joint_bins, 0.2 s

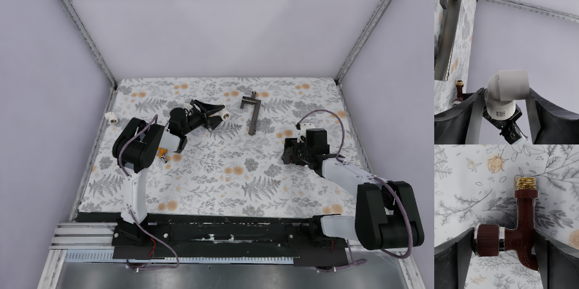R joints 3 77 30 -3 -4 4, 302 -268 29, 63 12 -77, 7 -99 -10, 72. L joints -19 126 58 66 33 -101, 453 24 128, 62 -79 -2, 18 12 98, 49. Camera -108 17 853, 49 2 -87, 1 -100 -2

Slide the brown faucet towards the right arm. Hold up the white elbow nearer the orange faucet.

127 127 128 127 127 128 92 128 128 128 128 128 128 17
